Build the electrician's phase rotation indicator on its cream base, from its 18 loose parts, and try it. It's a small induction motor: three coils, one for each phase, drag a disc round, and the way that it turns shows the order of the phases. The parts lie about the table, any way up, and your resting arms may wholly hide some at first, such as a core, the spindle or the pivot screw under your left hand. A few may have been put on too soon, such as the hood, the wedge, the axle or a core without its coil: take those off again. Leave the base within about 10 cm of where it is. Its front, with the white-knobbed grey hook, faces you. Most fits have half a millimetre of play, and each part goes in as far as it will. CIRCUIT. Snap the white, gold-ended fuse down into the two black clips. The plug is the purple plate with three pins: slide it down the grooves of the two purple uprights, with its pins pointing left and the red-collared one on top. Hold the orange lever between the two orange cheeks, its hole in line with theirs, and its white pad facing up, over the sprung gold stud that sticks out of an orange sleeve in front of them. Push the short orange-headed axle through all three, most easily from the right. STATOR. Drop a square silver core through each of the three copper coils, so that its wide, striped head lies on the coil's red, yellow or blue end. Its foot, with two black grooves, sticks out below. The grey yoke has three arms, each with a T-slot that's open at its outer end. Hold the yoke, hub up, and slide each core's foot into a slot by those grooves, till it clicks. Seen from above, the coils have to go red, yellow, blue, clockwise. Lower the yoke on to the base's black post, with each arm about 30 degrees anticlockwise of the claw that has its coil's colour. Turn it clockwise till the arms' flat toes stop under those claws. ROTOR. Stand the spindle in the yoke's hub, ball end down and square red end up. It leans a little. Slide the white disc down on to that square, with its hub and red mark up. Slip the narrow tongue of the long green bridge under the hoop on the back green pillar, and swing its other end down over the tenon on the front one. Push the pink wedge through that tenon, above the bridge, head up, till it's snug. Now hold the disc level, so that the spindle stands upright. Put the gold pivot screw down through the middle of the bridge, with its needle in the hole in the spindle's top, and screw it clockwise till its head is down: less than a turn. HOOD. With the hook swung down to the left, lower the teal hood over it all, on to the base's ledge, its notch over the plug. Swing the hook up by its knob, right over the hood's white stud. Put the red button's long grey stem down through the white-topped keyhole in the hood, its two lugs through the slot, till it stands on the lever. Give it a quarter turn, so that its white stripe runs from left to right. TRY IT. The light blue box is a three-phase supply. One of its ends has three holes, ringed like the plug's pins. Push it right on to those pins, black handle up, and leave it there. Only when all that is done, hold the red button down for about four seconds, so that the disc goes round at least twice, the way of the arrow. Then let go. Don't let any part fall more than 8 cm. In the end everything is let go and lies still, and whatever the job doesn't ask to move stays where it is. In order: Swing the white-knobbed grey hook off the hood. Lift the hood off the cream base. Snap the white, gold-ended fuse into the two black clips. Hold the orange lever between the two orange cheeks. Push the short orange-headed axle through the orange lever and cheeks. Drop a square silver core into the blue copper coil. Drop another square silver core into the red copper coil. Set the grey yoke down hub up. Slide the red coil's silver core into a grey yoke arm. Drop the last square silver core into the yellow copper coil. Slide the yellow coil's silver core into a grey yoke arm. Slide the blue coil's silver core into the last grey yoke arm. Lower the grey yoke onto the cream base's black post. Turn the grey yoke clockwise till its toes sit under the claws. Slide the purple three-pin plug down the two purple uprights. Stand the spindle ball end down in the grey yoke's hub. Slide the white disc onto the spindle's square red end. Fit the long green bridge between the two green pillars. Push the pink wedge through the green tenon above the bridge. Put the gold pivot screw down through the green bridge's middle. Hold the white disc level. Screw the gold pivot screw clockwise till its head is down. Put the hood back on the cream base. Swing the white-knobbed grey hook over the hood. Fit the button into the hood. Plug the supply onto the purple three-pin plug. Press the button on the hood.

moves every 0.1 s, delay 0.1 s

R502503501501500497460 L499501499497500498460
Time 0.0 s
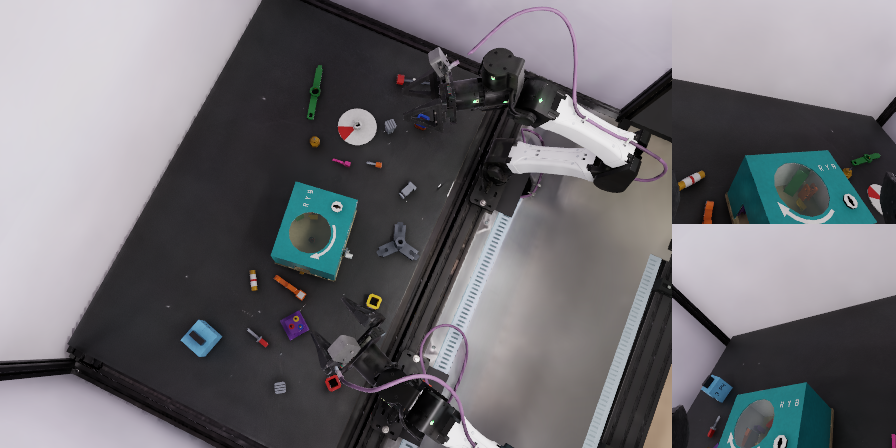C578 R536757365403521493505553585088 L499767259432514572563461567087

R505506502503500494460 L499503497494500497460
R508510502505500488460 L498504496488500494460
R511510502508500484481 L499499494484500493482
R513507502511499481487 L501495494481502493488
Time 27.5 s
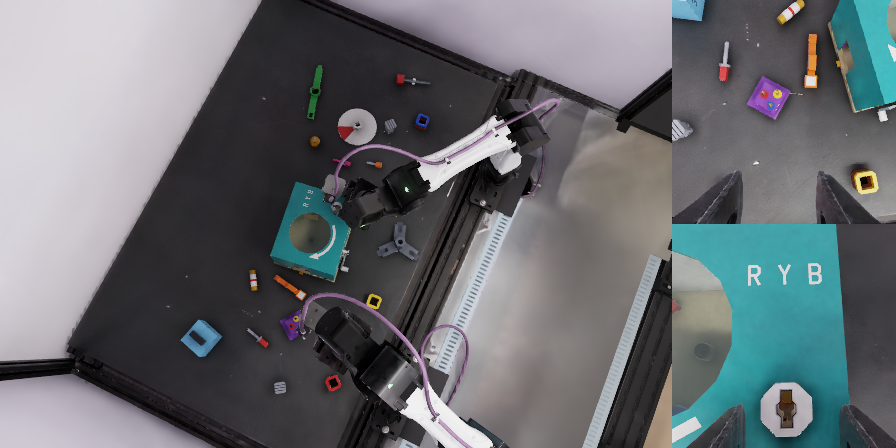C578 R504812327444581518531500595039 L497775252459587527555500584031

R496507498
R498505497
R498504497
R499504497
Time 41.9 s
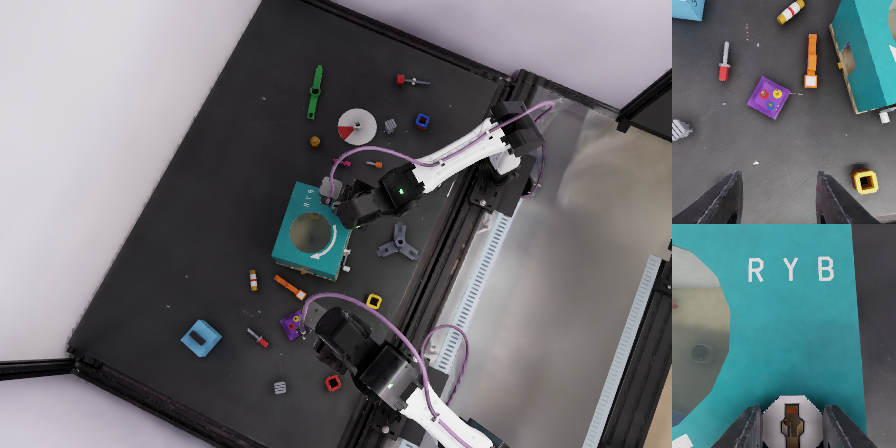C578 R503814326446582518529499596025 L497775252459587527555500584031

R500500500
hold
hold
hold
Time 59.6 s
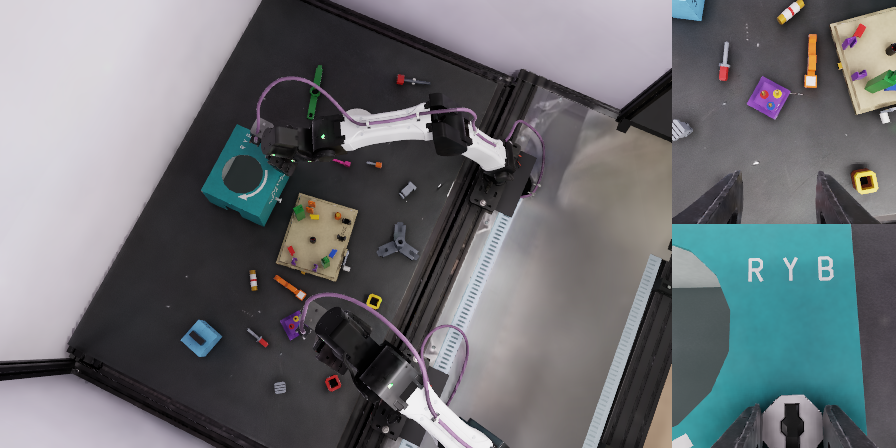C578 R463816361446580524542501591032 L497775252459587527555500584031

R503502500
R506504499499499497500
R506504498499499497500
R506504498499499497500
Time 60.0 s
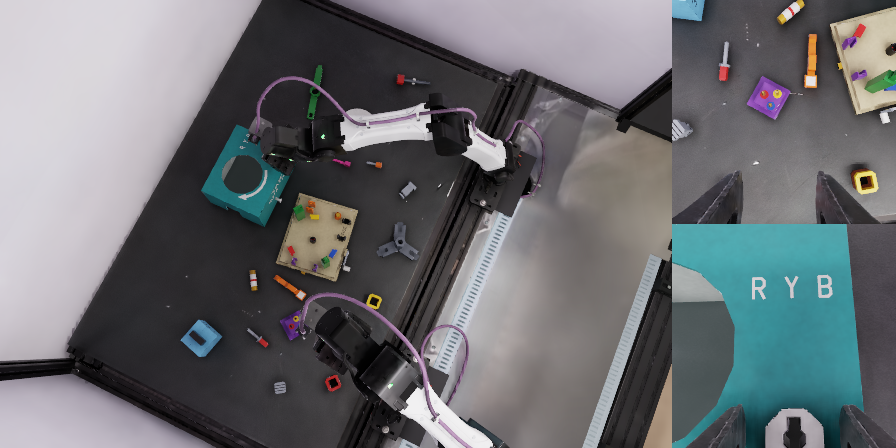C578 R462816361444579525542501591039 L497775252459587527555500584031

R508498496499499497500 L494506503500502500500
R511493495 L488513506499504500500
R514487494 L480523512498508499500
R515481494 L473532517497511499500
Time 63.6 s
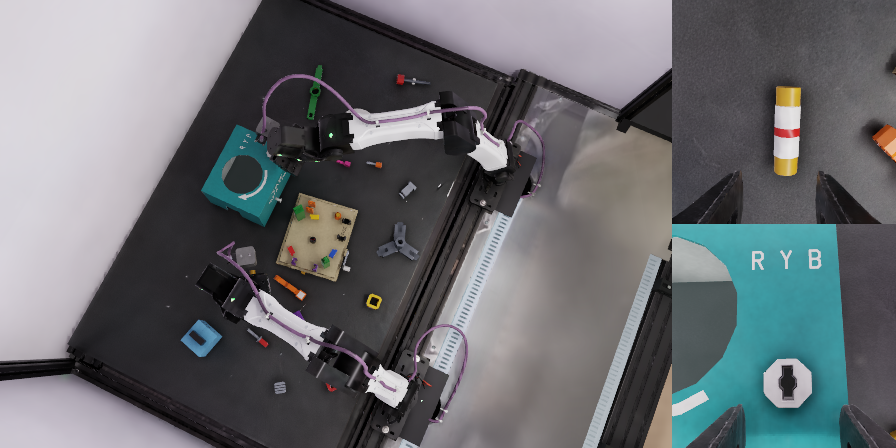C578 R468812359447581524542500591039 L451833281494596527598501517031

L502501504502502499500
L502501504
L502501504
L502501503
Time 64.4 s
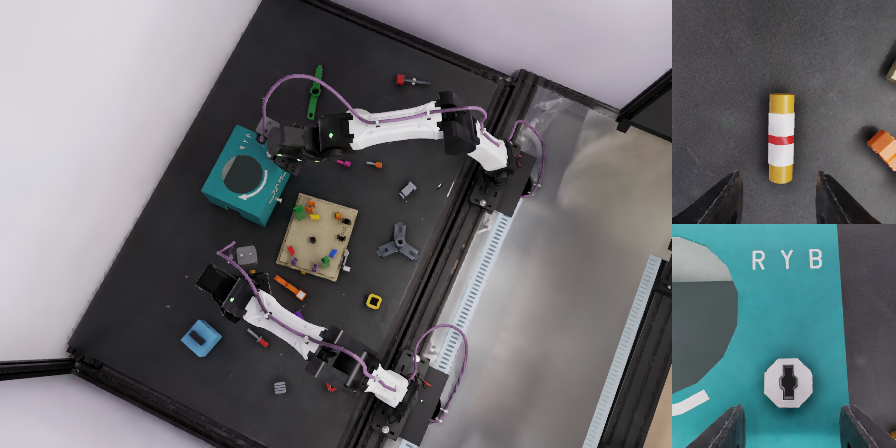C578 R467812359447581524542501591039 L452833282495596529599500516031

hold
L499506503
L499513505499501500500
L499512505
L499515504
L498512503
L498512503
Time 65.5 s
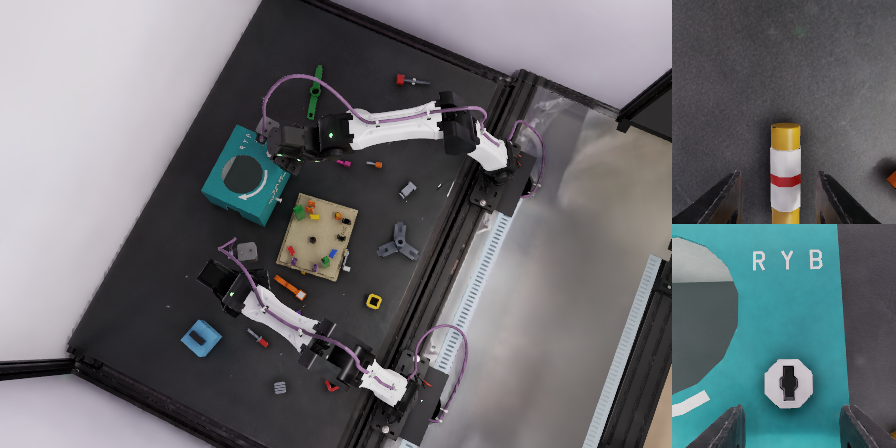C578 R467811359447581524542501591039 L450839286495595529599501514031

L503516499
L504515497498499499500
L505513496497498498500
L506510495497498498500
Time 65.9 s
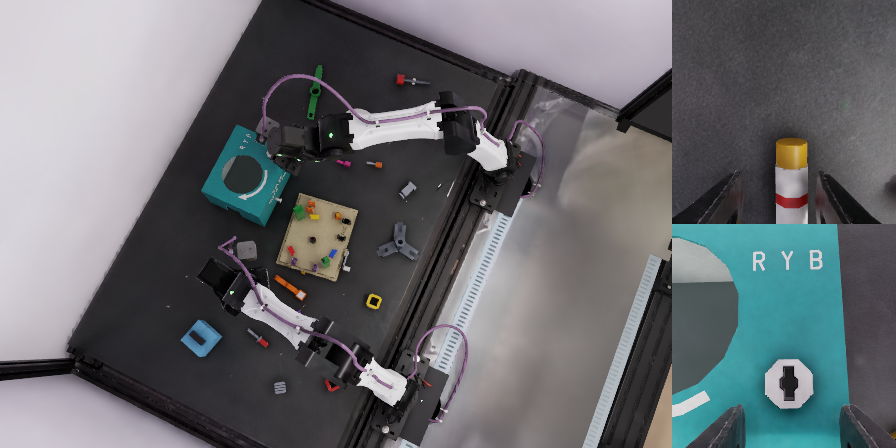C578 R467811359447581524542501591039 L450841287494595530599502513031

L506509495497498498500
L505508495497498499500
L505508494497498499500
L504507494497498499500
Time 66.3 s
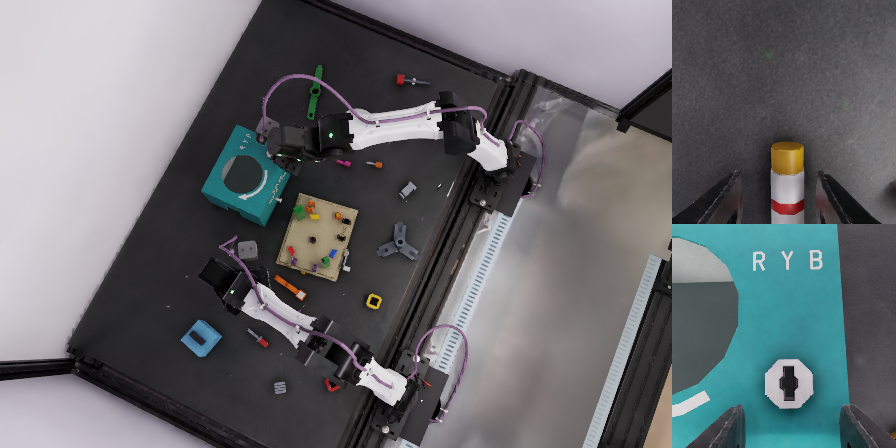C578 R467811359447581524542501591039 L450842287495595529599501513031

L502504495
L500501497
L500501498
hold
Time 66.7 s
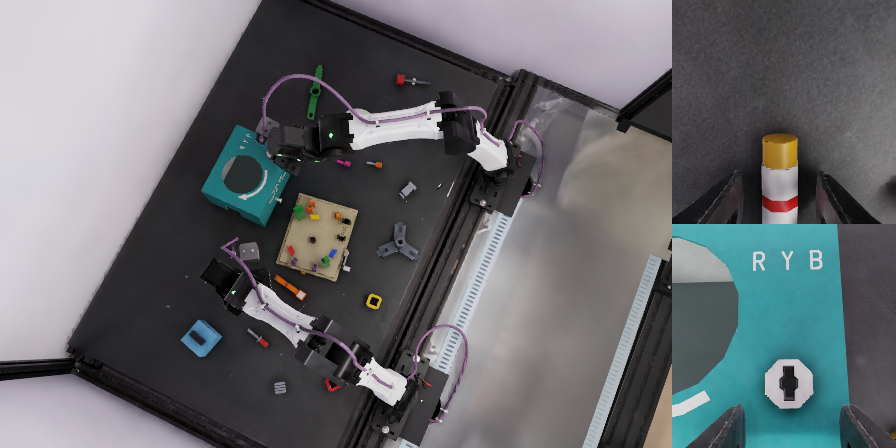C578 R467811359447581524542501591039 L451843285495596527599501515031

hold
hold
L500499500501500500470
L500499501501500500470
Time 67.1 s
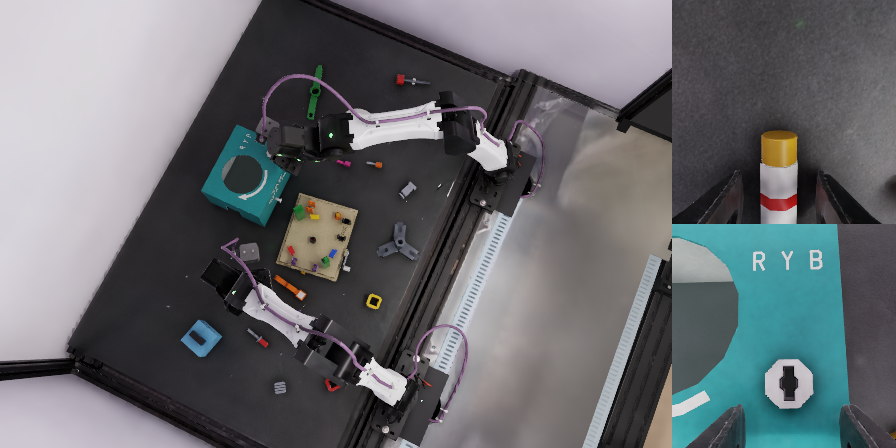C578 R467811359447581524542501591039 L451843285495596527599501515016

L500499500501500500484
L500499500501500500488
L500499500501500500488
L500499500501500500488
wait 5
R509497503 L501490501
R519494506500499499500 L501481501
R533490509500498497500 L501470501
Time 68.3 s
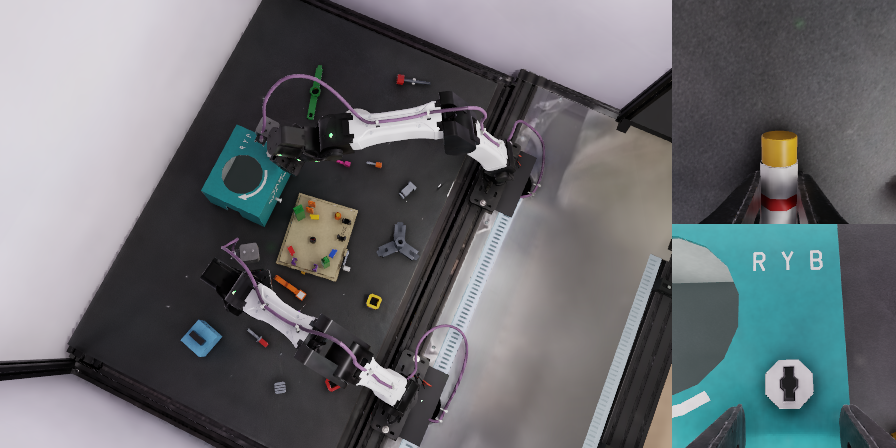C578 R468812359447581524542501591039 L451843285495596527599501515013

R543482509499496497500 L501459500
R542475511499496499500 L499452501
R545475512500494498500 L497444504502501502490
R546481511500493496500 L498439504503502503490
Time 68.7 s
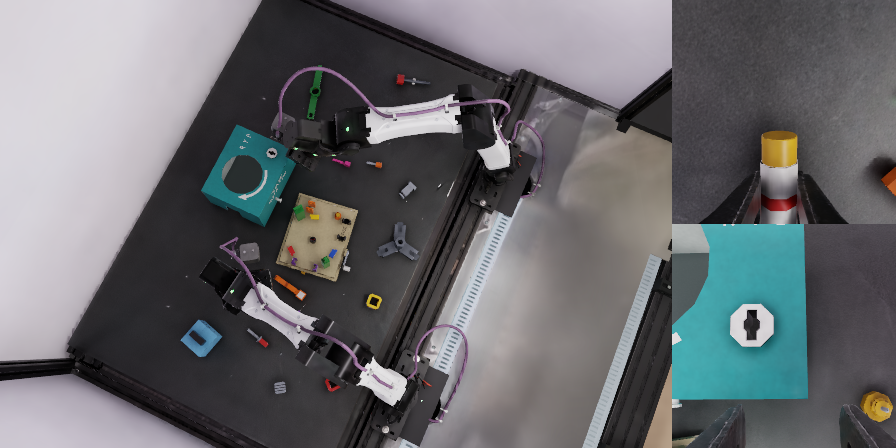C578 R479807361447582522541502591039 L452839285498597525599499515013

R550489510500492493500 L501438503502502502490
R540496507500494493500 L504450502502502502490
R542497507500494492500 L512455505502504501490
R545496507500493492500 L520458509501505501490
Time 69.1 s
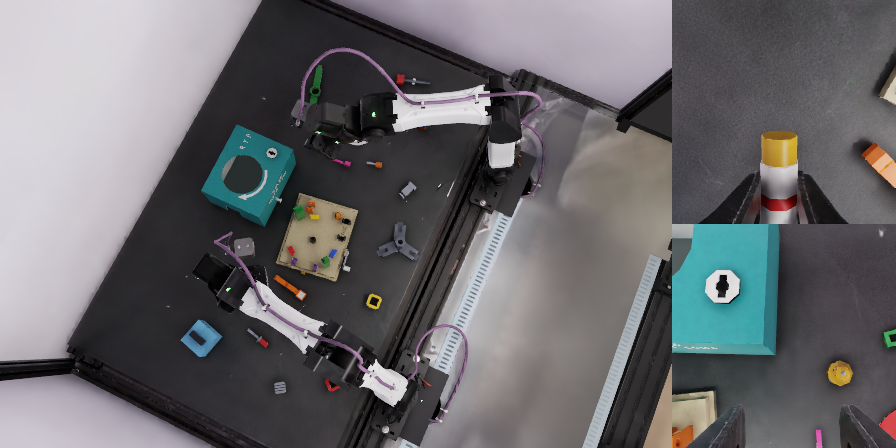C578 R489801364447583519537502593039 L451829285497597526599500515013

R552497508500492490500 L524456513501507501490
R551494509500493491500 L531456519502508503490
R545494507500494492500 L535459521503509503490
R541499505500494492500 L540464521503509503490
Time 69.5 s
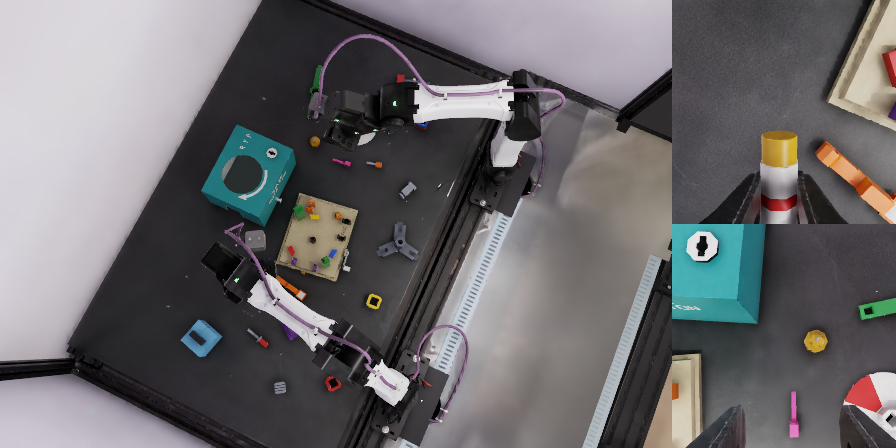C578 R501797367449584516533502594039 L459822291499597526600499506013

R532506502500495492500 L531473513501506502490
R524510501500496492500 L534482510500506500490
R516510500500497493500 L535487511499506500490
R513510500501497494500 L541488514499507500490
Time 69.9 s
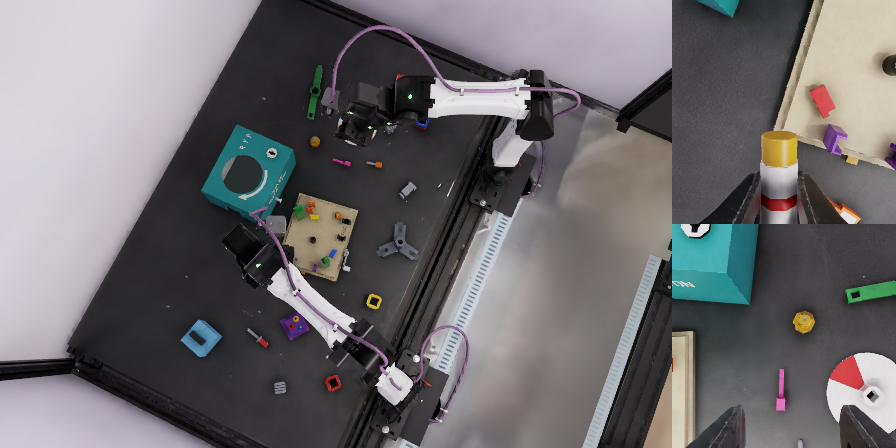C578 R505796368450585515532502595039 L468819297500596527600500499013

R512510500501498494500 L532485512500506501490
R512510500501498495500 L531483513501506502490
R511508500500498495500 L531484513501506502490
R508504501500499497500 L537485515501507502490
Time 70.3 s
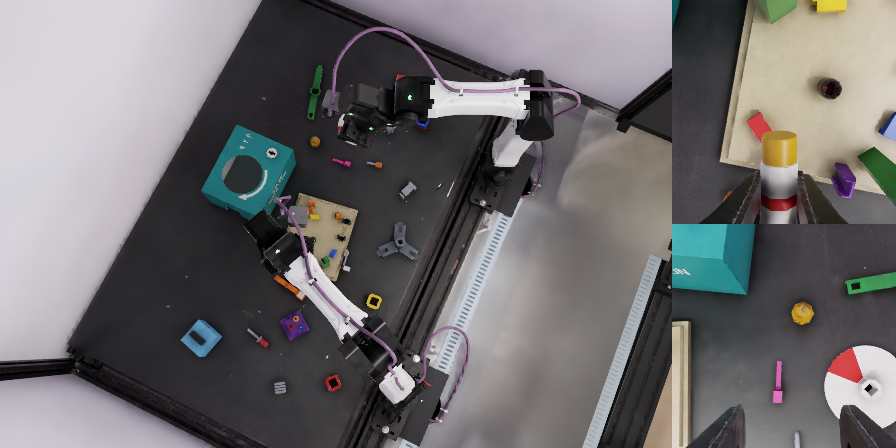C578 R508798368454587515530500595039 L480819302504597525599498490013

R503499501 L530485513501506503490
R501498501 L530486514501506503490
R499498500 L528486514502505503490
L533487517502506503490
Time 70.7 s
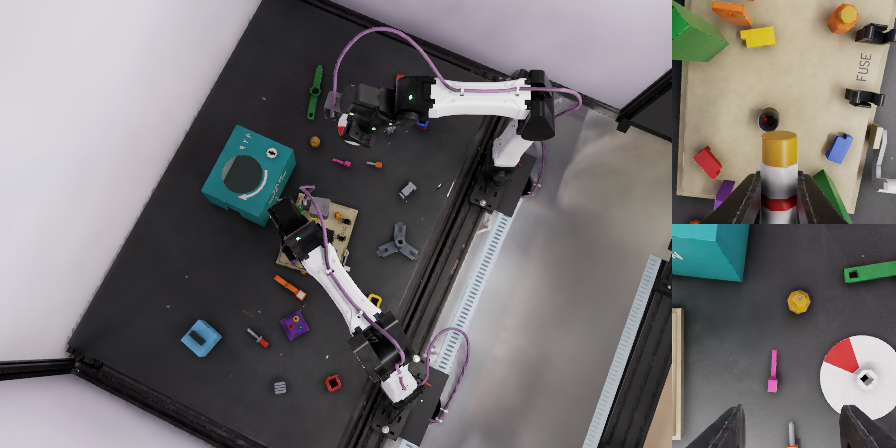C578 R509798368455588515529499596039 L490819307507597524598497482013

L527487514502505503490
L528489516502505503490
L526493516503504503490
L525495516503504503490
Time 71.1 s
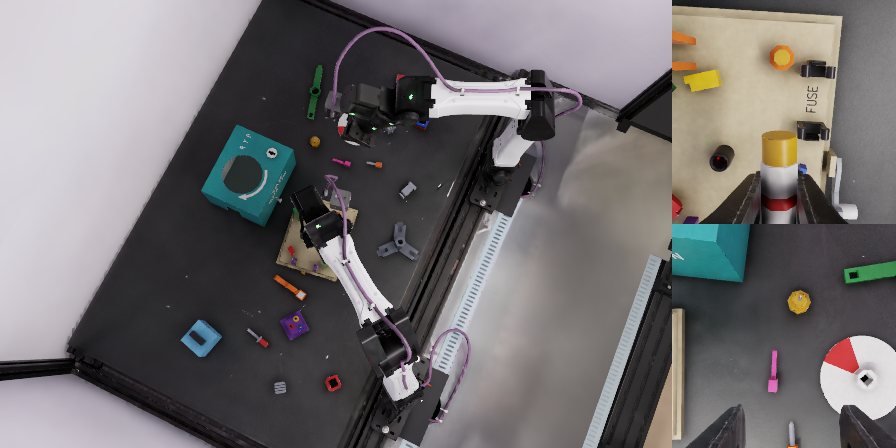C578 R509798368454588515529499596039 L501820312509597523597497475013

L522502514502504503490
L516507512502503503490
L505513507502501503490
L499517504502499503490
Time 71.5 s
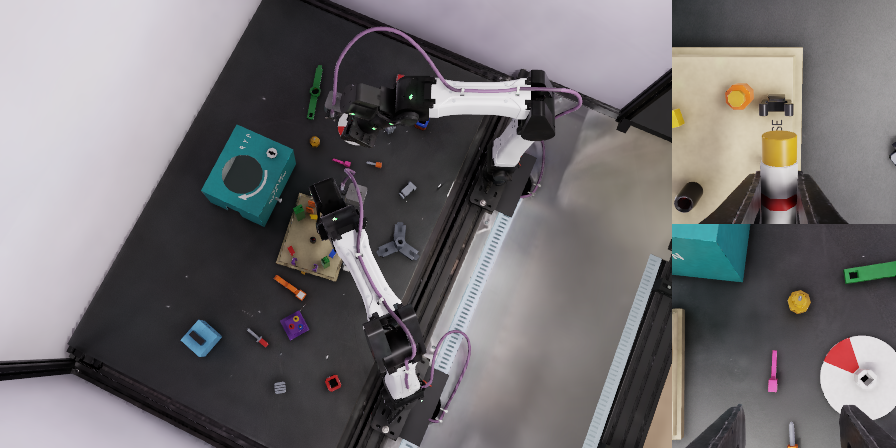C578 R509798368454588515529499596039 L508823316510597523595498470013

L496515504502499502490
L495512505502499502490
L495509506502500502490
L496510505
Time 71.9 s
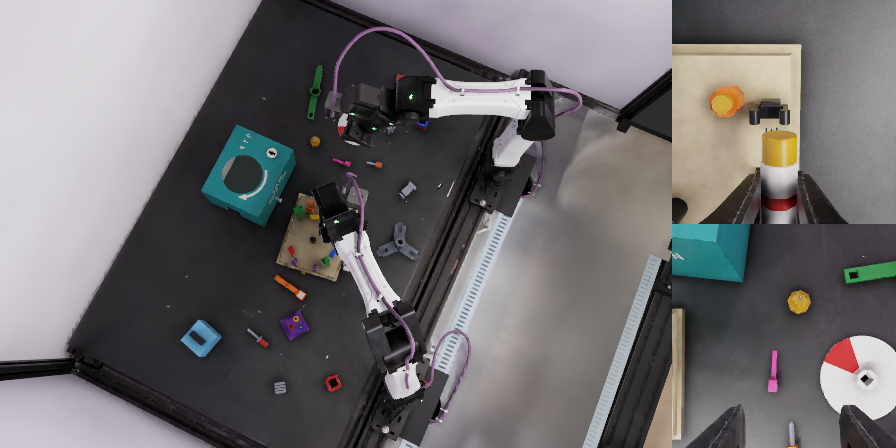C578 R509798368454588515529499596039 L509828316509597524595499470013

L497511503
L497512503
L497512502
L497511502
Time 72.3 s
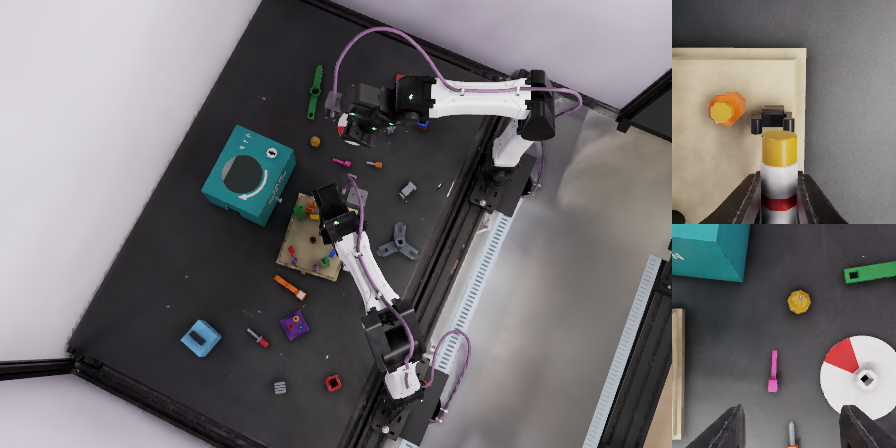C578 R509798368454588515529499596039 L509830317509597525595499470013

L497508502
L497505502
L497503502
L497503501
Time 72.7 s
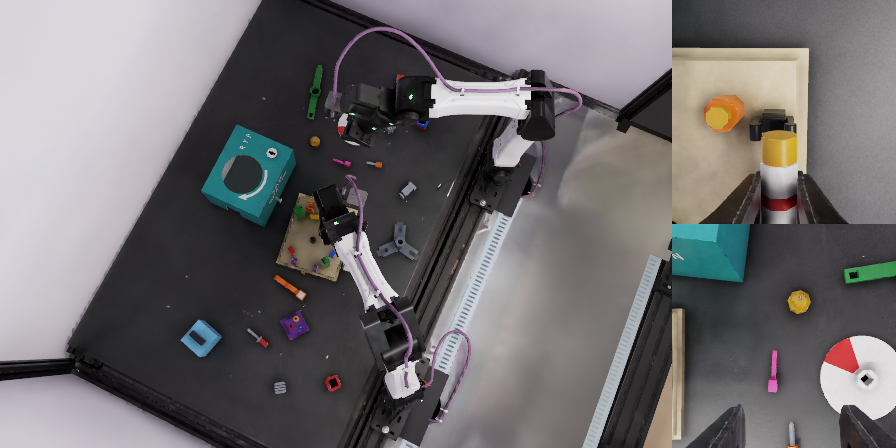C578 R509798368454588515529499596039 L508832317508596525595500470013

L497503501
L498503500
L498502500
L498501501
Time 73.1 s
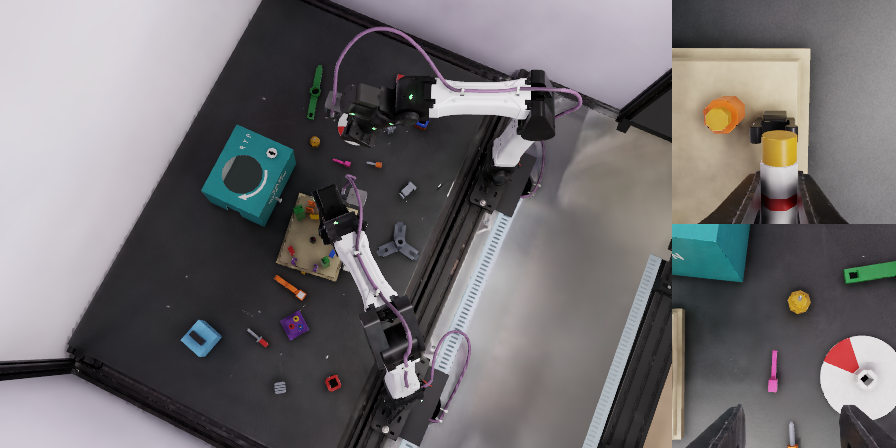C578 R509798368454588515529499596039 L508833317508597524595499470014

L498499501
L498498501
L499498501
L499497502
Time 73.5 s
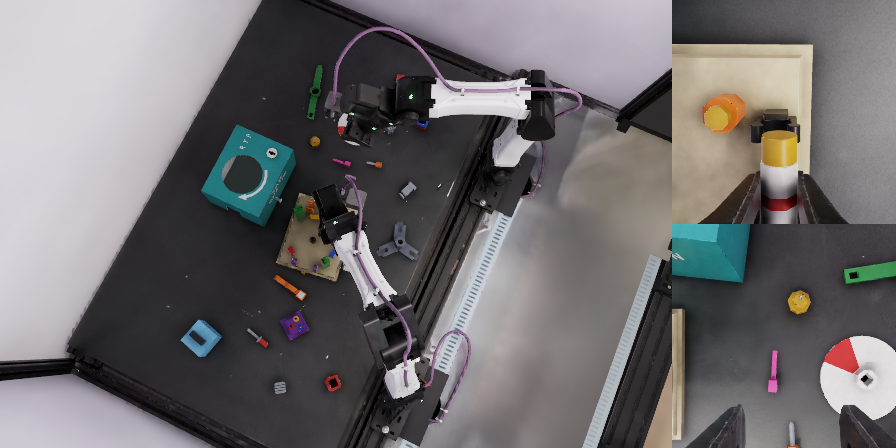C578 R509798368454588515529499596039 L508833317508597524595500470014

L500497502
L500497502
L499497502
L499497501
L499498501
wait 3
L499502500
L499505499501499500490
L498508499
L498508499502499500490
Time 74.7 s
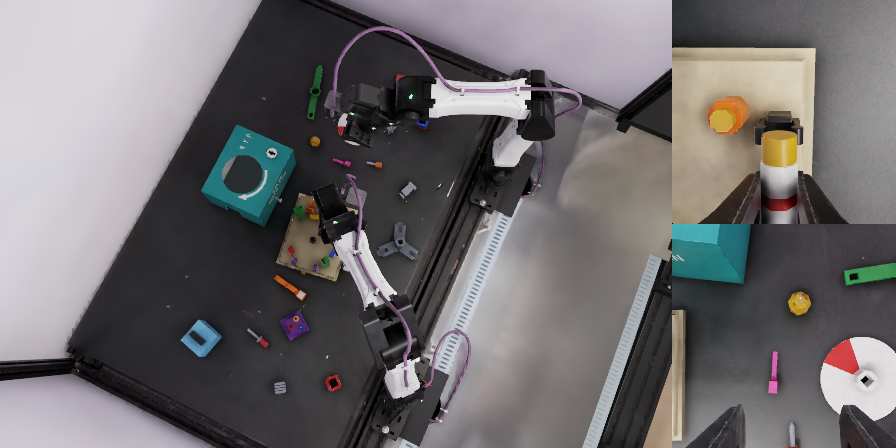C578 R509798368454588515529499596039 L508833317508597525595500470014

L499509498
L500509496
L500508495
L500507495
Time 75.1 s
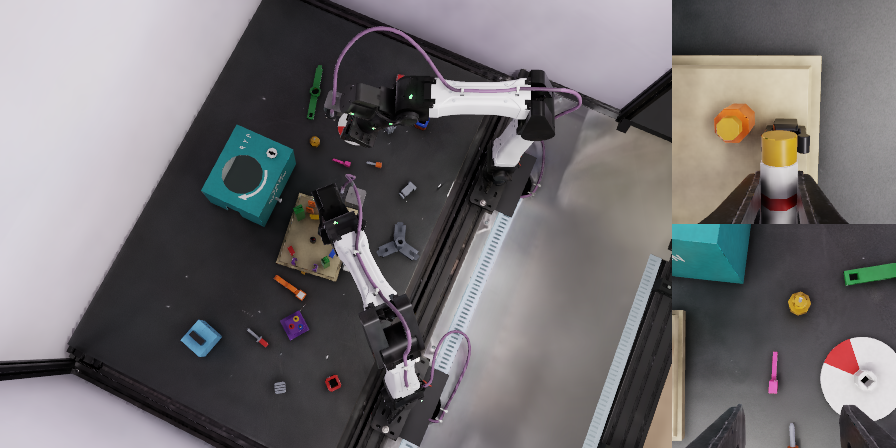C578 R509798368454588515529499596039 L507833318507596526595501470014

L500507494
L500506495
L500502498
hold
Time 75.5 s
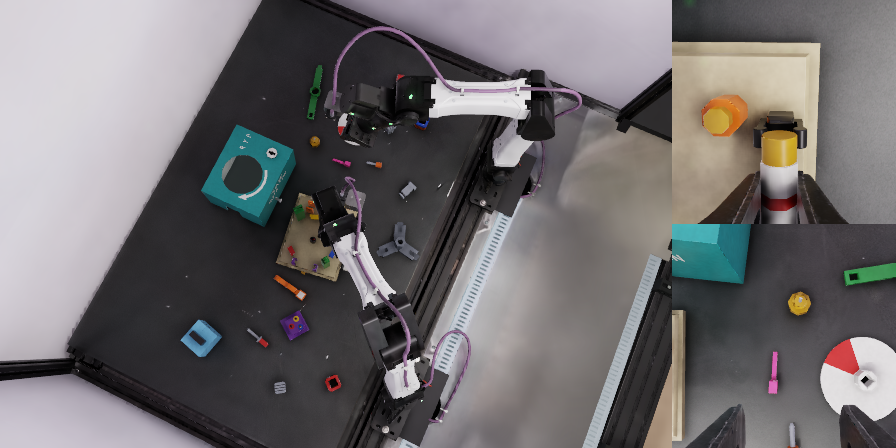C578 R509798368454588515529499596039 L508835317507596525596500471014

L500498501
L500498501
L500498501
L500498501
L500498501
L500498501
hold
L500498501
hold
hold
hold
L500498501
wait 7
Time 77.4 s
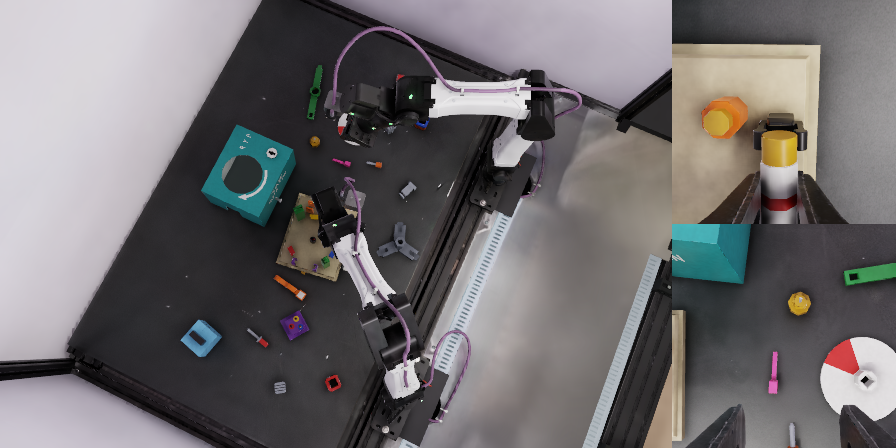C578 R509798368454588515529499596039 L508835317508596526596501471014

L500500500
L500501499
L500502499
L501504499500501500490
L500506499
L501508499
L500511499
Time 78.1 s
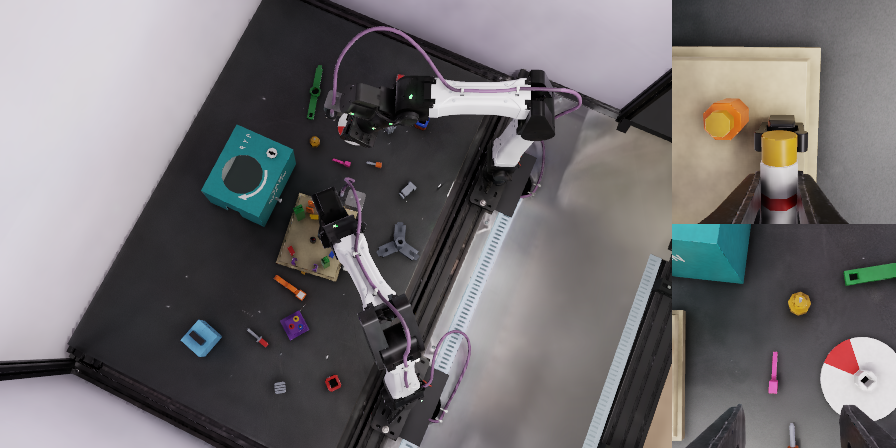C578 R509798368454588515529499596039 L508835317508596527596501471014

L500513499
L500513499
L500500500500500500490
hold
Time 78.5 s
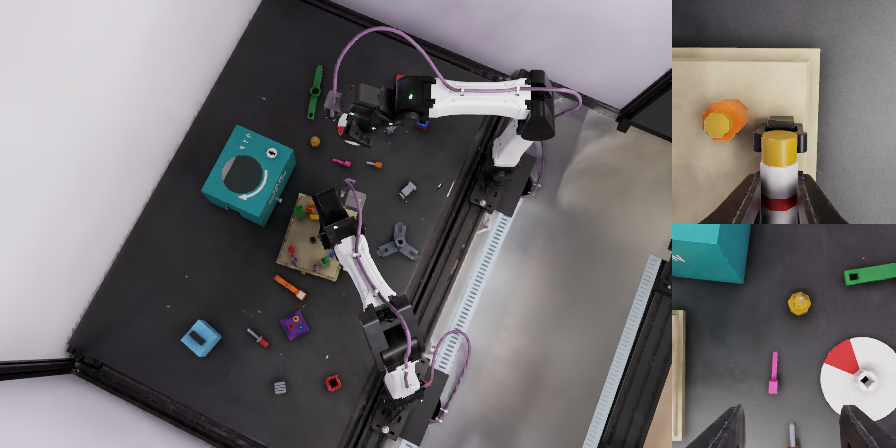C578 R509798368454588515529499596039 L508835317507596528596501471014

hold
hold
L500497499
L500493499499500499490
L500496499
L500499499
L500500499
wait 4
L500501499
L500502499498501498490
L500502499
L500503499
L501507500
L502510500
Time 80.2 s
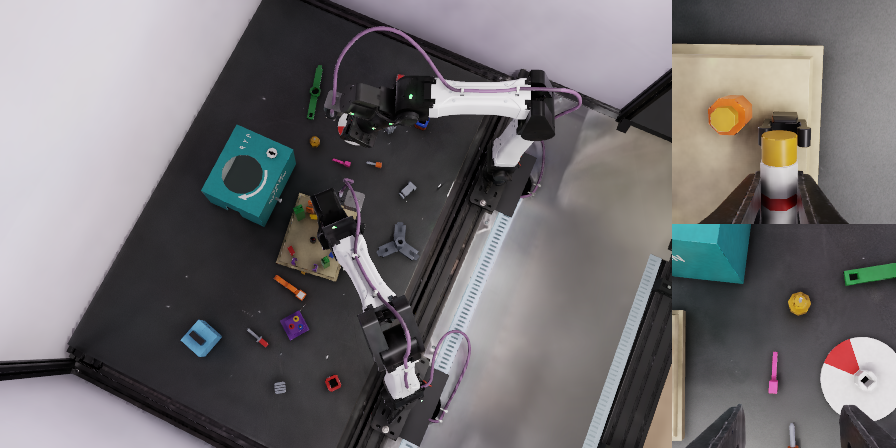C578 R509798368454588515529499596039 L507835317508596528596501471014

L502513500
L502516500
L502516499
L502516499
L503516498498501498490
L503516498497501499490
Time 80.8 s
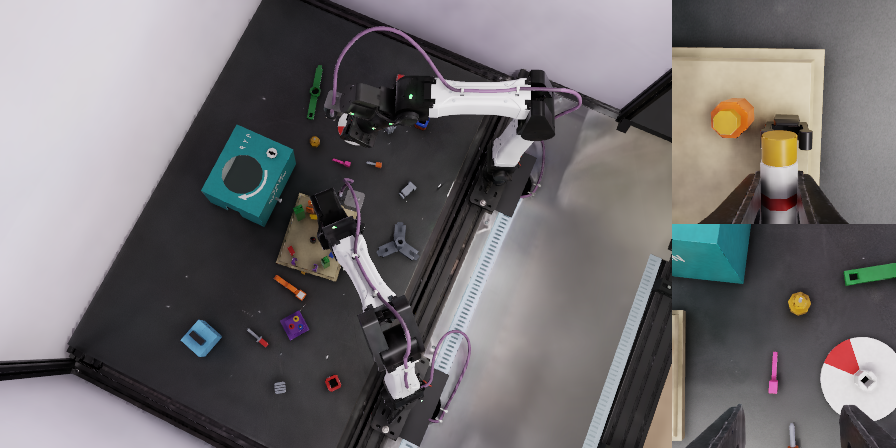C578 R509798368454588515529499596039 L507835317508596529596501471014

L503517498497501499490
L502516497497501499490
L501515497
L500500500500500500490
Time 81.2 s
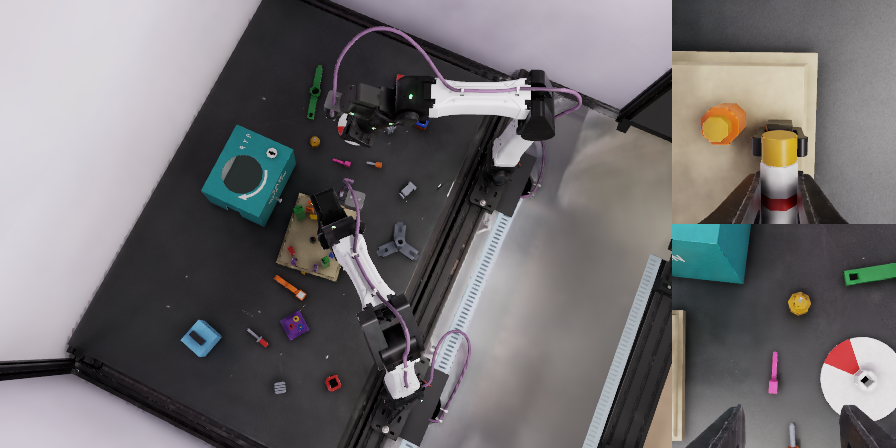C578 R509798368454588515529499596039 L508836318510595529596499471014

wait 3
L502512492495500499490
L504523484491500498490
L505532475487500498490
L507541468483499497490
L507540468483499497490
L507541468483500498490
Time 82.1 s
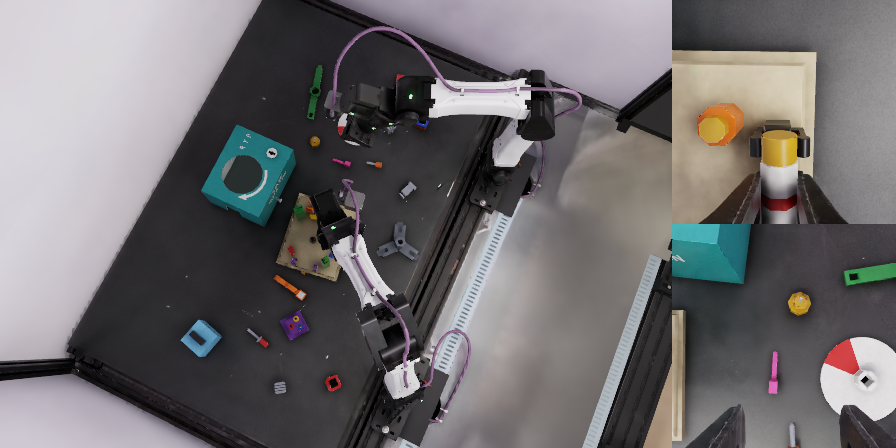C578 R509798368454588515529499596039 L508836317511595529596498471013

L507543468483500498490
L507543468483500498490
L507543468482500498490
L505532478487500499490
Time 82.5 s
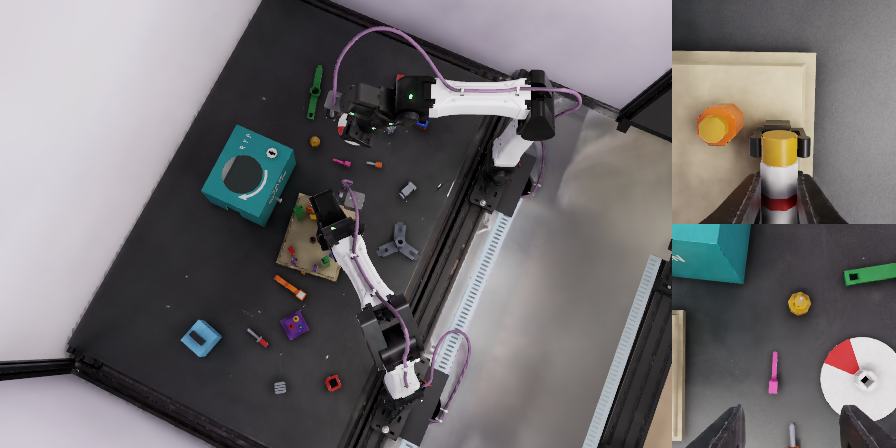C578 R509798368454588515529499596039 L508836317511595529596498471013

L503522489493500500490
L502517494495500501490
L500511498498500501490
L500512498
L499512498497500501490
L500512498497500502490
L500512498497500502490
L500512498497500501490
L499512497497500502490
L499512498497500502490
L500512498497500502490
L502520487492500500490
L505529477487499499490
L508539467481500498490
L511550457476500497490
L513553454475500497490
L512553455475500497490
L511554456476500497490
L510553456476500497490
L511554456476500497490
L507539472484500499490
L504526486491500500490
L502518493495500501490
L501511498497500501490
L501512498
L501512497497500501490
L501512497497500501490
L501512497497500501490
L501512497497500501490
L501512497497500501490
L501512497497500501490
L501512497497500501490
L500508498498500501490
L499503499499500500490
L499499499
L500495500
L500493499499500501490
L500491499498501502490
L500494499497501503490
L500497499497501503490
L500497499497501503490
L499497498497500503490
L499496498497500503490
L499496499498500502490
L499496499498500502490
L499496499498500502490
L499497499498500502490
L499497499
L499498499
